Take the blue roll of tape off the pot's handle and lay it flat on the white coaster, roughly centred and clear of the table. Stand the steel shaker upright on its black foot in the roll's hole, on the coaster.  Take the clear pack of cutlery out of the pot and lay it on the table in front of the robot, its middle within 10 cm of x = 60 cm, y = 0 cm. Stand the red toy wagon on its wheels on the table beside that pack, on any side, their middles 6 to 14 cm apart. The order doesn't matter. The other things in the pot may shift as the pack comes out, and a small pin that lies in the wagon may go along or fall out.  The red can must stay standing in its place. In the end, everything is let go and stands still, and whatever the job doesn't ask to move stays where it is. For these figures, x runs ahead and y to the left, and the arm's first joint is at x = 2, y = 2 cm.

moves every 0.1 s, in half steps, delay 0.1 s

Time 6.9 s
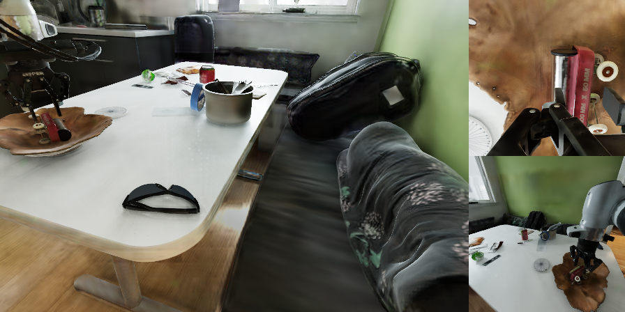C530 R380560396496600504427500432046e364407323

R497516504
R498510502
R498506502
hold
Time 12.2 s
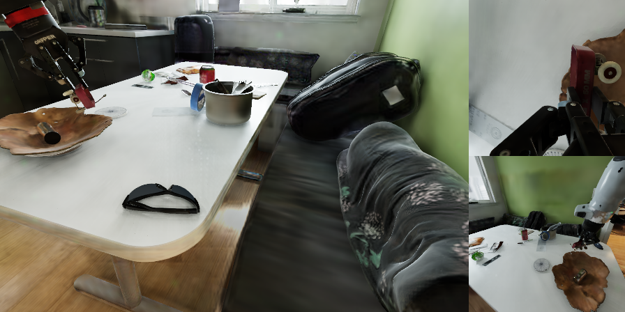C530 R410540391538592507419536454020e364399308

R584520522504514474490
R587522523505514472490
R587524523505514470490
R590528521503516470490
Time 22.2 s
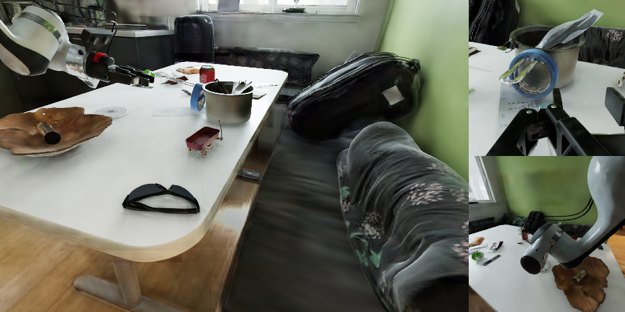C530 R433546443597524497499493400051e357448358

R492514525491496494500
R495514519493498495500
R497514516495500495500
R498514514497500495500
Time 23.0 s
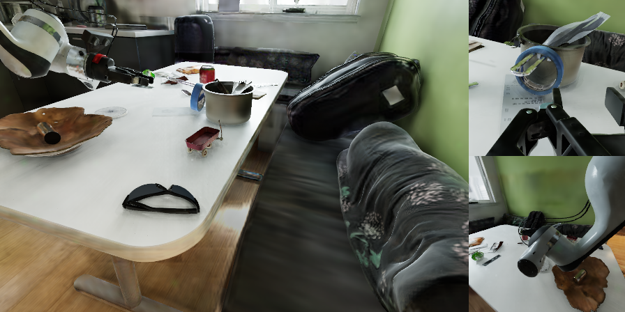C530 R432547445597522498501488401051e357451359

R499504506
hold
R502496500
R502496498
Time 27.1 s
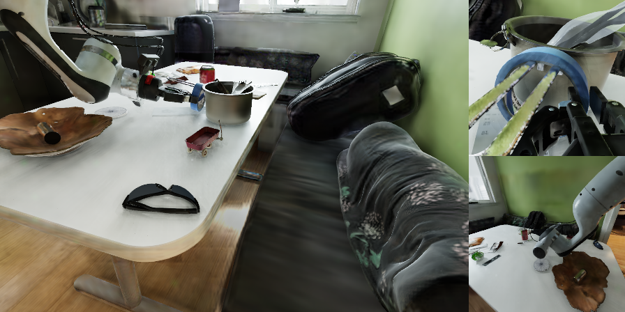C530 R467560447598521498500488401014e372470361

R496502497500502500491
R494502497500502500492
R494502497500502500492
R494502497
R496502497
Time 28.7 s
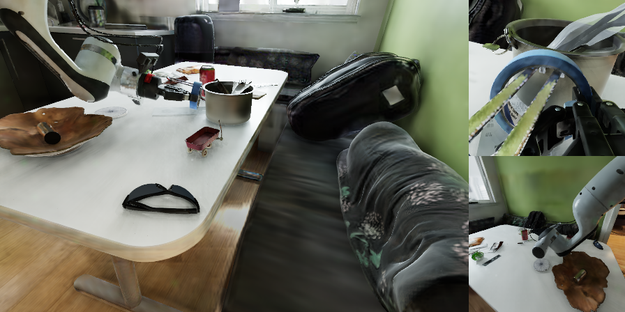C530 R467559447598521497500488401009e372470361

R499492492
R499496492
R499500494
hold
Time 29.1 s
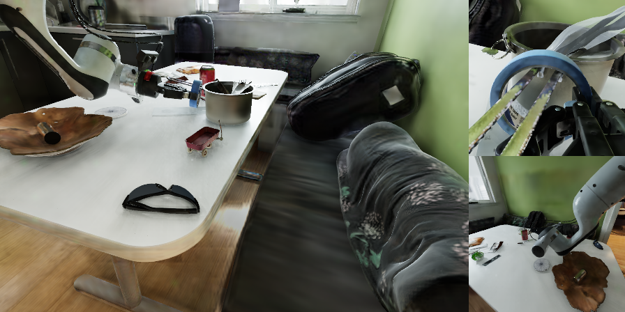C530 R467558447598521497499488401009e372468360

hold
hold
hold
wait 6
R493500505
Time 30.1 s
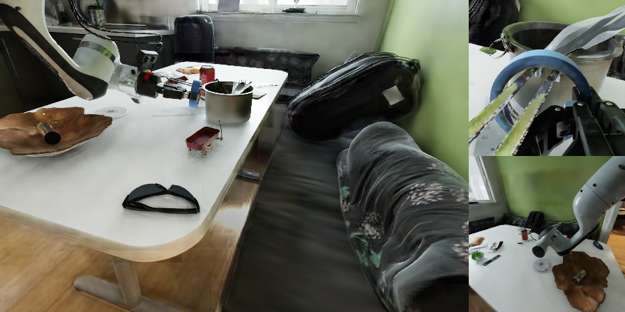C530 R467558446598521497499488401009e372468361

R485498506
R474496508
R468492511
R460490512
R456490511
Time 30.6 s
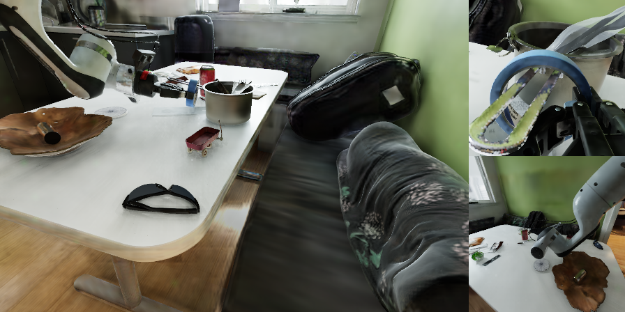C530 R463557448598520497500488401009e370468361

R452490510
R450490508
R442486509
R433482511
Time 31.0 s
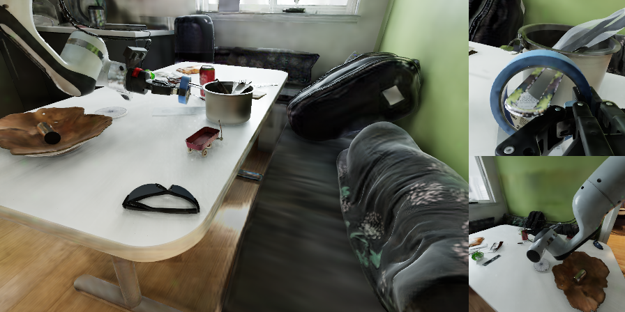C530 R456556450598520498500489401009e366467361

R423474514
R416470517
R438476510
R436474510
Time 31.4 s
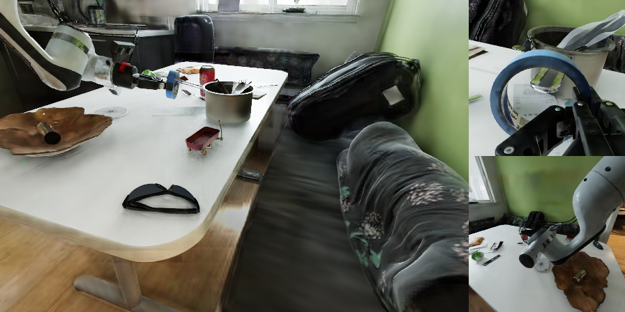C530 R445552453598520498500489401009e362465362

R434474509
R450480506
R439482492
R431484478
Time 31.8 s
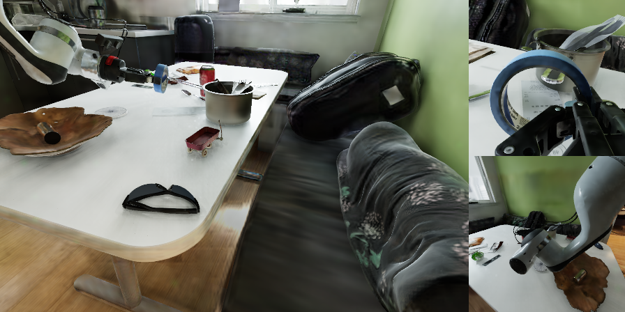C530 R435548456598520498500489401009e357462362

R428486472
R419488464500502514492
R416488458504504525492
R441490464504504523492
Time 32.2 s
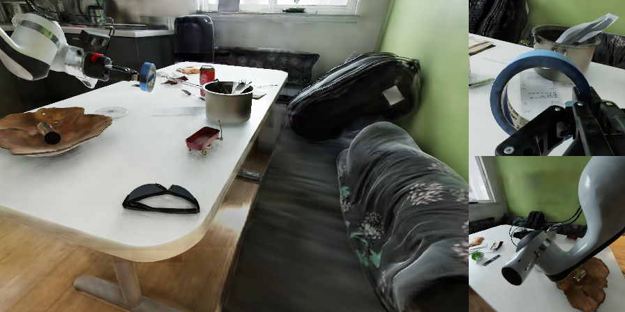C530 R424547453597523497500487401009e353458361

R455490466507506532492
R464498470509506542492
R464506474512508551492
R463506476513508557492
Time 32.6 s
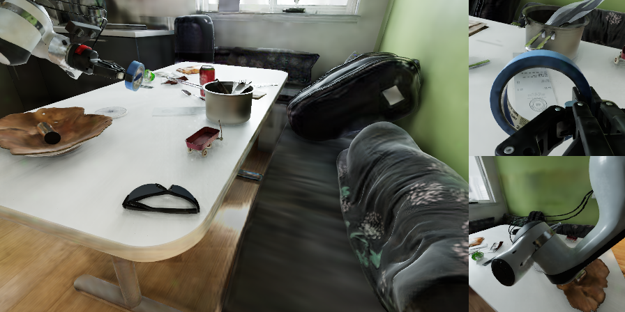C530 R416546449593537494497489401009e353448358

R463504478513506557492
R461504479511506559492
R459506479509504556492
R459508479509504556492
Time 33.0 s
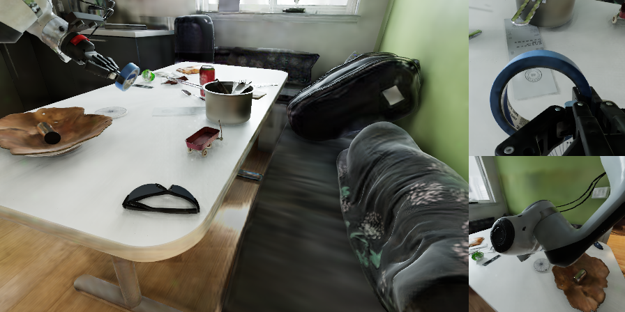C530 R410548446579561491494494400009e359438353

R459514481511504557492
R459516481511506557492
R462520484511506557492
R464524486511504555492
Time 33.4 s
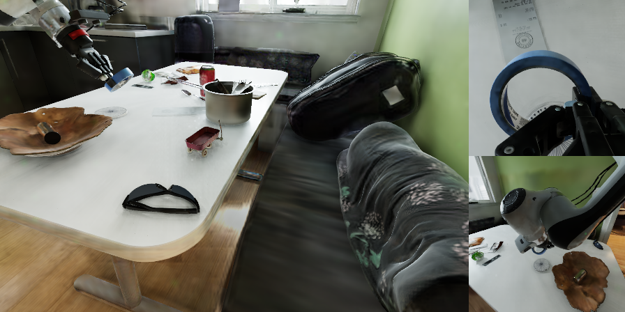C530 R403551442558581491490496401009e366431348

R465532488511504555492
R467540489511504555492
R471546491512504551492
R476546496513504545492
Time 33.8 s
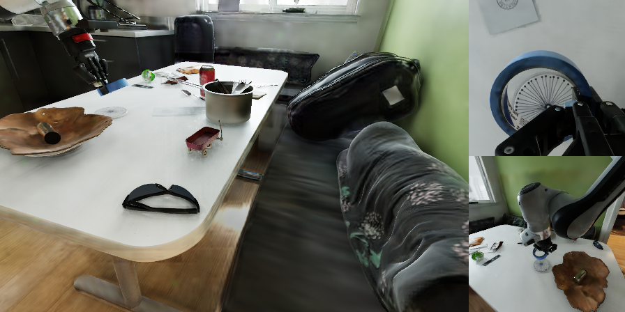C530 R397556439533594493486497401009e374429345

R482542501512504538492
R487530508510502528492
R489528514508500524492
R491526517509500522492
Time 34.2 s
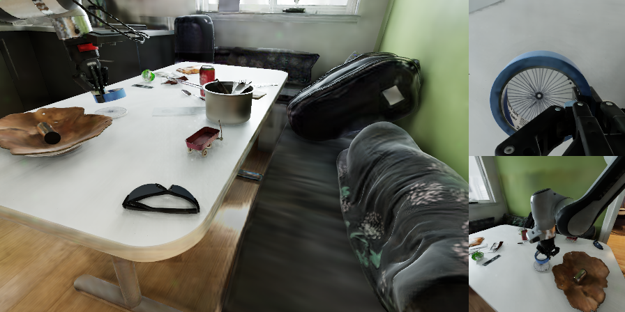C530 R395562437517598495483498401009e380429343

R491526517509500520492
R495524517507500517492
R497524516507500517492
R497522518509500518492
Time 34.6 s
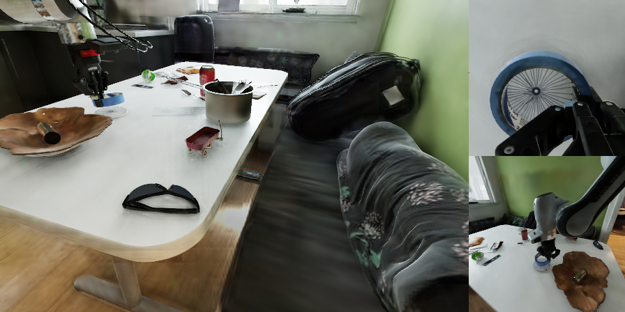C530 R393565436509600496482497402009e383431342

R499520518509500518492
R501516518508500513492
R503510519507498509492
R503506521507498507492
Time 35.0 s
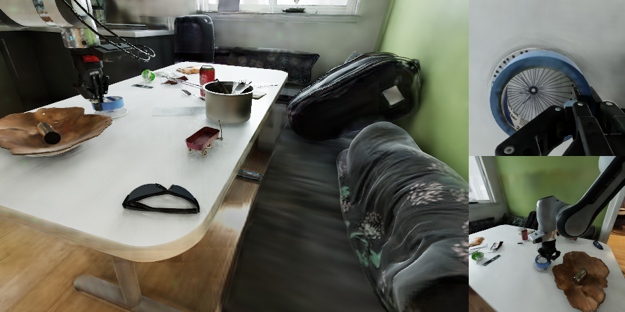C530 R392568436503600496481497402009e386432342

R502502523507498505492
R504500523507498505492
R507500521507498505492
R509500520507498505492
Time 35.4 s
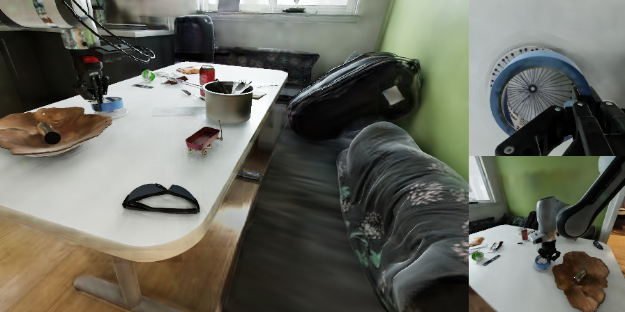C530 R391568436502600497482497402009e386433342

R509502518505500505492
R508504513
R504504511
R498502510
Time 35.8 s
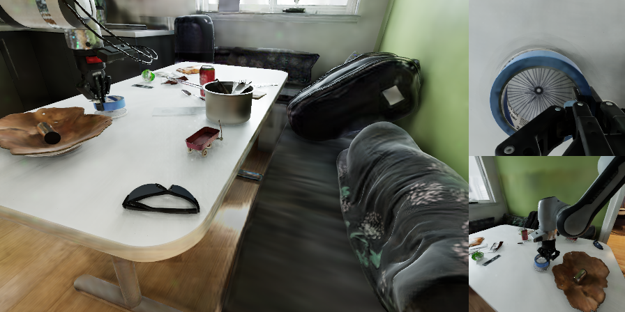C530 R393568437500600499482499402009e388433342

R497500506
R497498504
hold
hold
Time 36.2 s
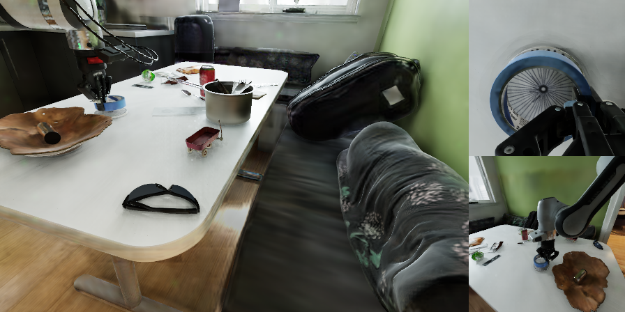C530 R392569439499600500482500402009e388434342

hold
R501500496
R501500496
R501500496
R501500496
R501500496
R501500496
R498508498
R496514499
R496518501
R495522503
R497520508
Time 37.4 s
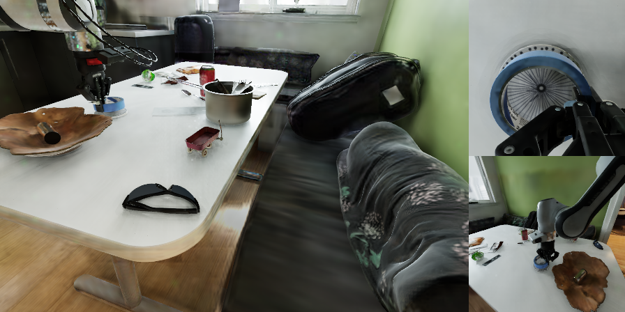C530 R391570438499600499482499402009e388435343

R501520508
R502520511
R504516511
R504512511
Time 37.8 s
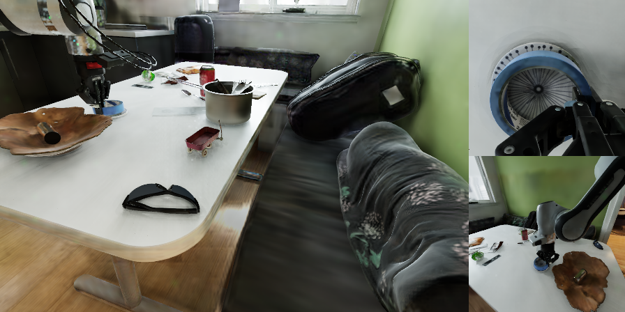C530 R390572438499600498483498402009e388436344

R504508511
R505508509
R505508509
R505508509
R503508509
R503506507
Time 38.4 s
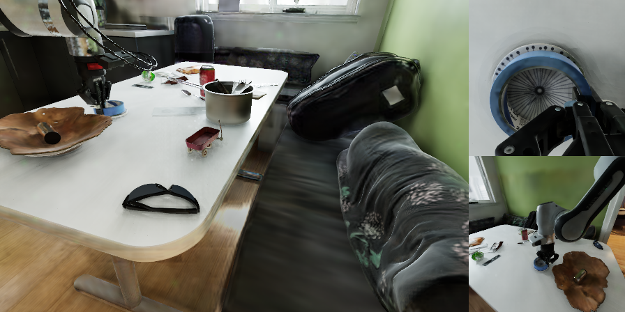C530 R391573439499600498482498402009e388437344

R501506504
R502504502
R502504500
R500504498
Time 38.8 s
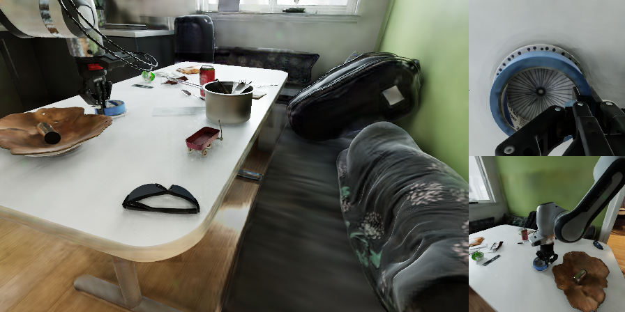C530 R391573439499600500482499402009e388437344

R500504498
R500504498
R500504498
R500504498
R500504498
R500504498
hold
R500502498500500500521
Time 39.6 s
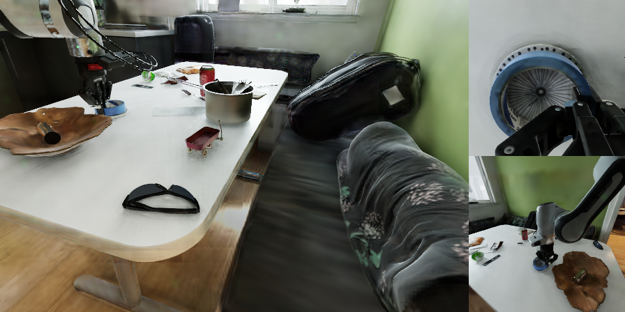C530 R391573439500600500482500402009e388437345

R500502498500500500521
R500502498500500500521
R500500498500498500511
hold
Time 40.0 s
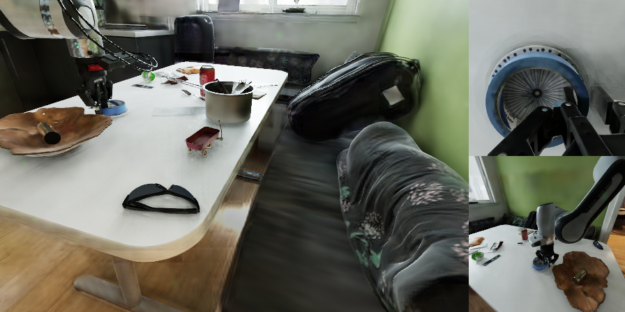C530 R391574439500600499482499402029e388438345

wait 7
R498470500
R498440500
R497410495500502498500
R493384491498504498500
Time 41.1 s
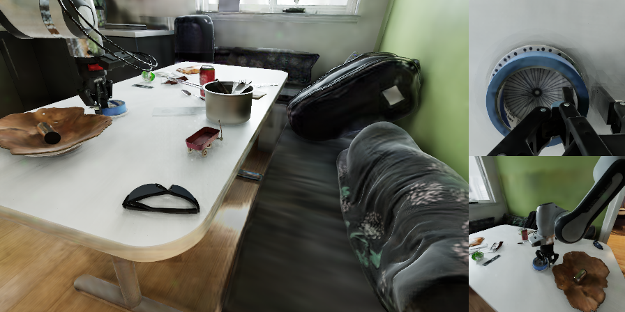C530 R391573440500600500482500402031e388437344

R478374462492514489524
R460376433485526481524
R444390412482534475522
R437402402481538468512
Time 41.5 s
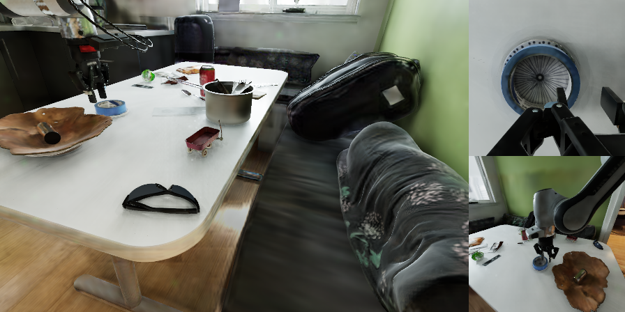C530 R389560439505600498477499403047e384429341

R457424420484530473500
R465434419485532471500
R469442416485534469500
R466450409484538465500
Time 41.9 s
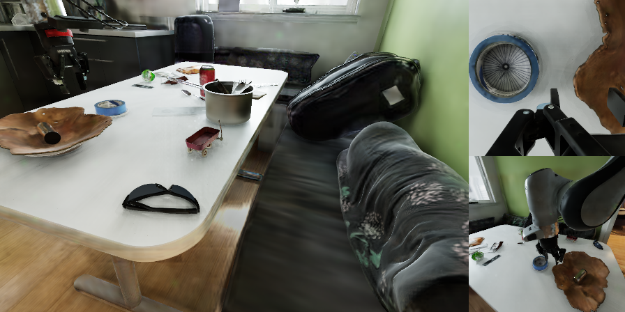C530 R379553429515598488462495408055e374421338

R456456408484540463500
R456464412486538463500
R462470421487534465500
R473474433489530470500
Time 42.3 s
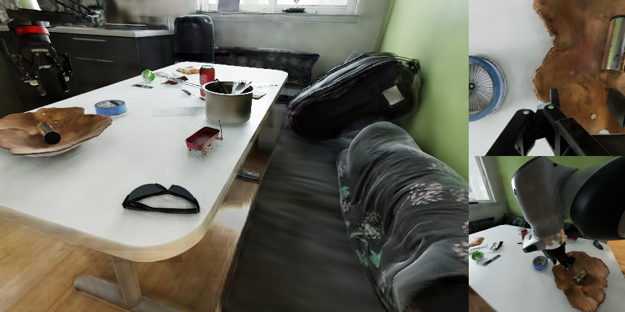C530 R372551419527593476446494416055e367419338

R488474451493522479500
R494474461495518483500
R496476463494518485500
R494478464494516485500
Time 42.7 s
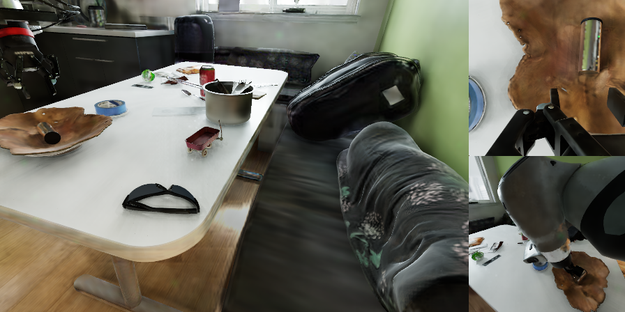C530 R368552412532589469438496422055e363419339

R491480466494514485500
R489482470494514487500
R488482472496512487500
R490484474496512487500
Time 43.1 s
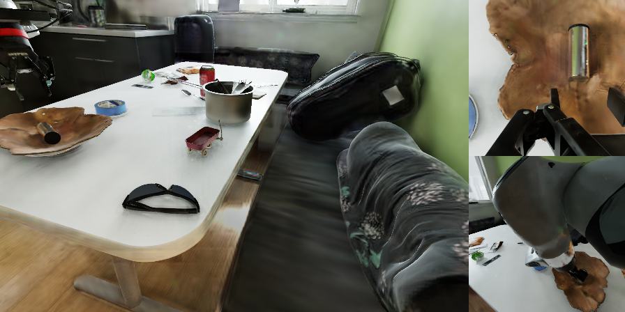C530 R366552409535587466433497426055e361419339

R490482476496512487500
R495482481496510489500
R498480486497508491500
R502478490499506494500
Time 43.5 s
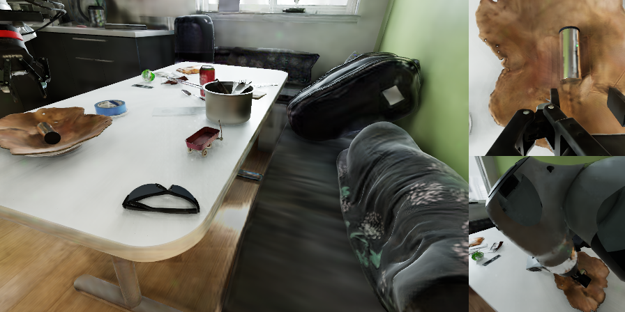C530 R365552407537585463431499428055e360419340

R501478492499506496500
R501478492499506496500
R501478492499504496500
R499478494
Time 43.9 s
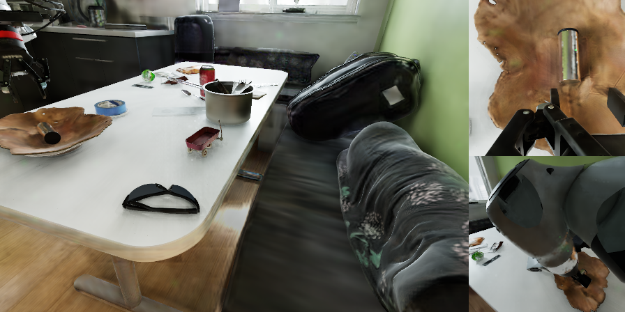C530 R365552406537585462430499429055e360419340

R498480498
R496482497
R496488497
R496494497
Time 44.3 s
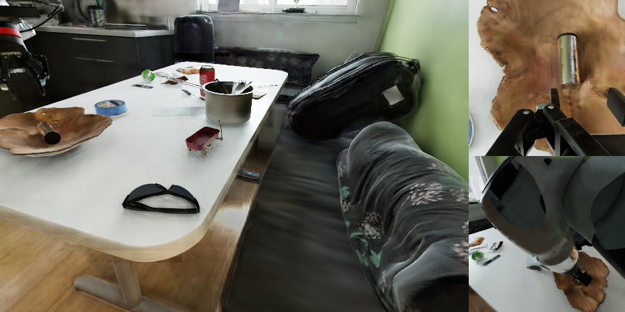C530 R365550406538584462429500429055e360419339

R497500495
R497504495
R497504495
R497504495
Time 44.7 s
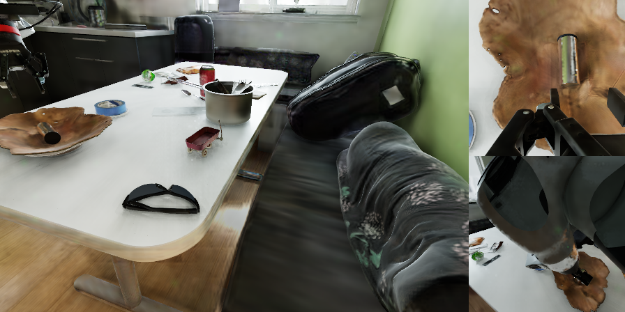C530 R365549406538584462429500429055e359418339

R499504496
R499504496
hold
hold
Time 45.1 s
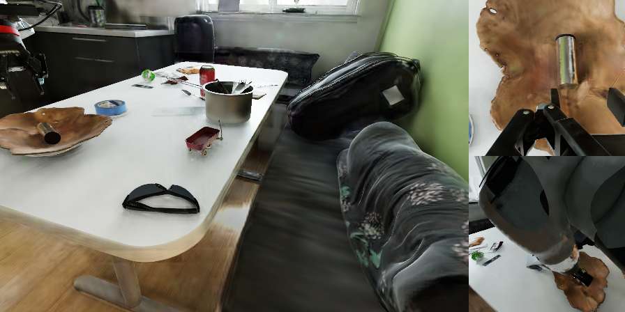C530 R365549406538584462429500430055e359418339

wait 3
R511526494495500495500
R525554486488498488500
R527558484486498486500
R537576484485496481500
R543584487484496477500
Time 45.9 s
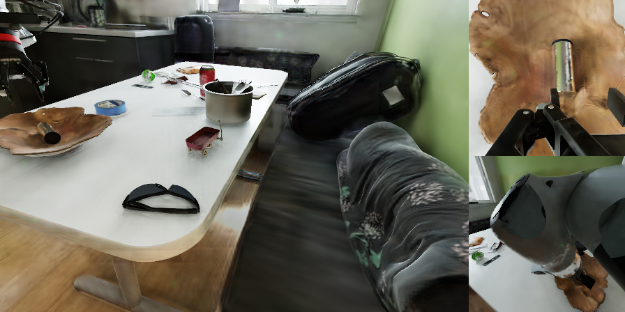C530 R367554402540581458429498429055e360421341

R537566498487496480500
R532554505490498484500
R529542509494498487500
R531534507498498489500
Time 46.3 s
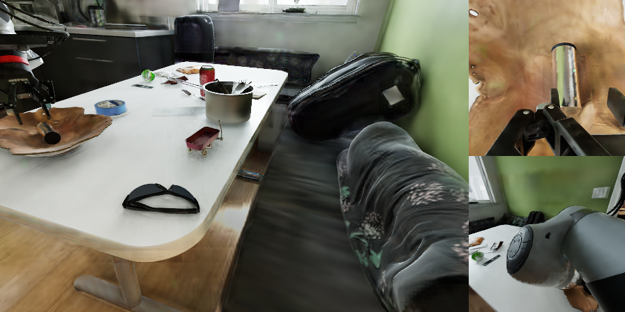C530 R370564398544576453430497429055e360427347

R532534503500496490500
R530530503502496490500
R526528504501496492500
R521526506503496494500
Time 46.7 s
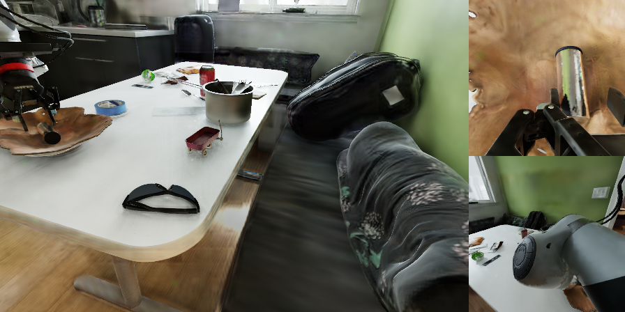C530 R373567396546574451429497429055e360429348

R519524507503496494500
R515520509503496494500
R513518508503496494500
R513516510503496494500
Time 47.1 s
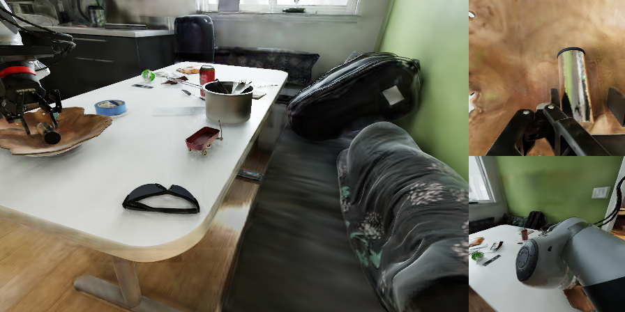C530 R374569395546574451429497429055e361430349

R513514510505496495500
R513514510505496495460
R513514510503496494460
R509512508503498496460
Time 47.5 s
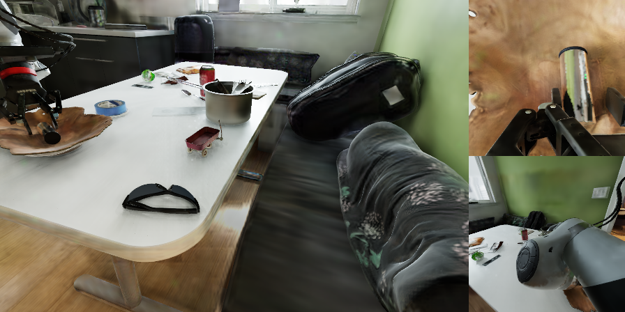C530 R375569396547574452430498429047e361431349

R505510505500498498460
R501506506500500498468
R499504506500500500469
R499504504500500500469
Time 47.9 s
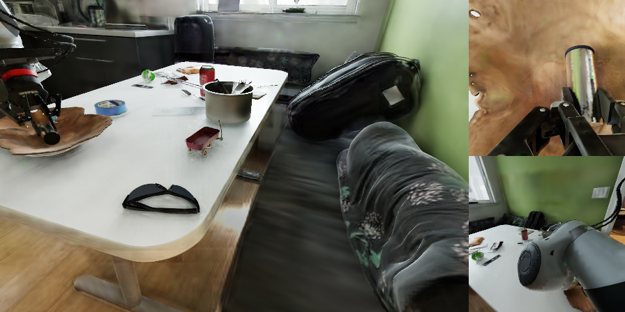C530 R376570396549573453431500428032e360431349

R499504504
R499504504
R499504504
R499504504
R499490504
R498478502
R498442500
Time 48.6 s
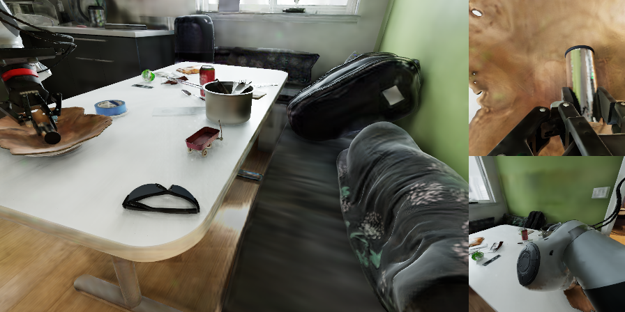C530 R376570397549574453430500428032e360431349

R498408498
R499374494
R498348488
R495372479
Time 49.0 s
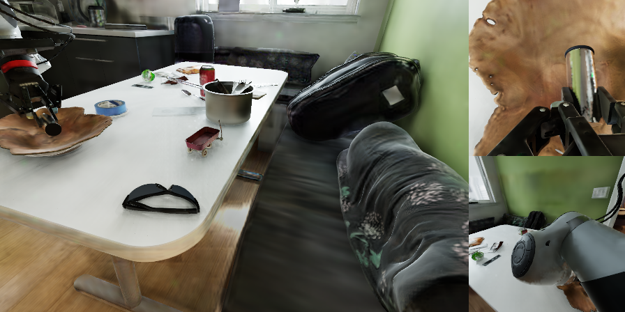C530 R376563400550574454431502428032e360428347

R495408471495500503490
R496446463493500505490
R498468461493500505490
R498476463491502505490
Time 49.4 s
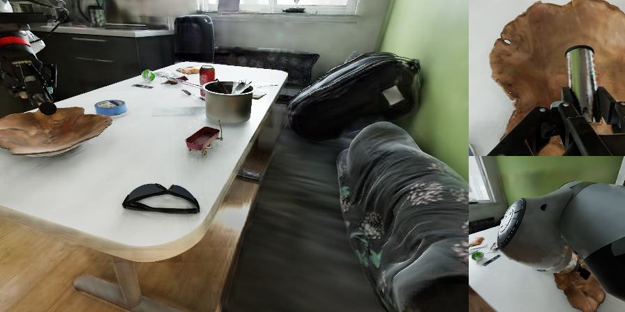C530 R376552401550574456431504428032e359422343

R497474467493502505490
R498472473495502503490
R499476484
R500482490
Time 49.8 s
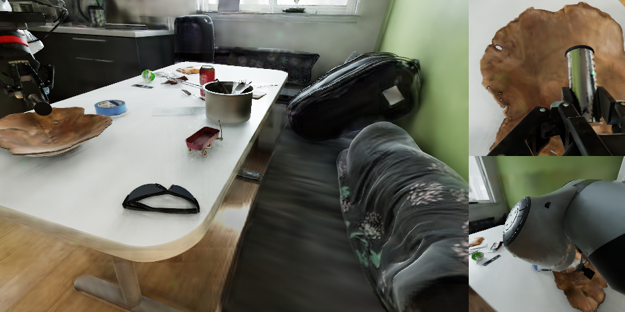C530 R376551398549574453430501428032e359421341

R499492496
hold
R500506502
R500506502
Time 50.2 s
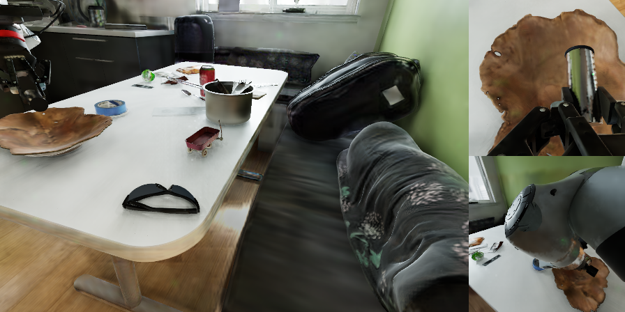C530 R376548396549574453430500428032e359419339

R501506504
R501506504
R501506504
R501506504
R499506504
R499506506
R506500523510498514490
R511494542520496526490
R517486556528494537490
R521474556532494542490
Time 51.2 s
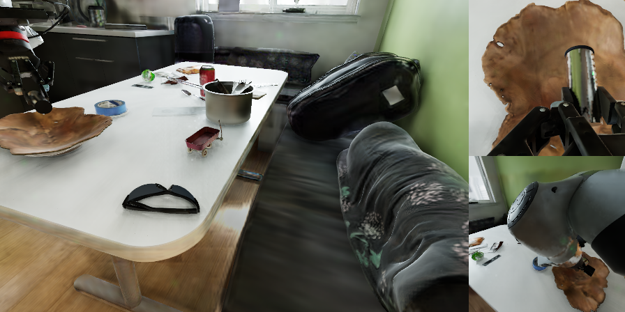C530 R376550400544579457431499428032e361418339

R520466550534492542490
R517464545534490542490
R511466542534490542490
R509468542534490540490
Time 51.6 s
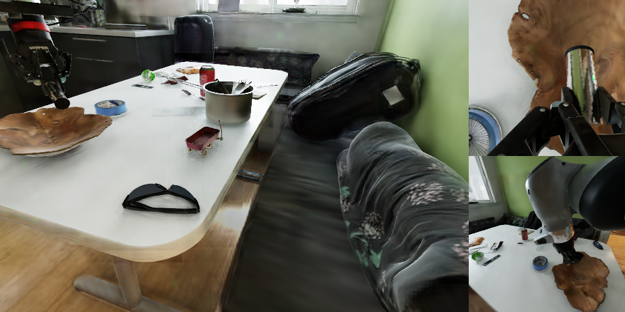C530 R380548410525593472433495426032e367414333

R511472544534490540490
R511476546534490540490
R512480549534490540490
R514484551534490540490
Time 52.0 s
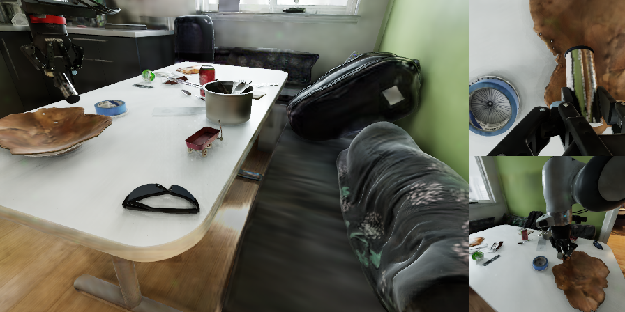C530 R383545419504599488436493423032e372412328

R513488555534490540490
R513496559534490540490
R514504565536490540490
R514510573536492540490
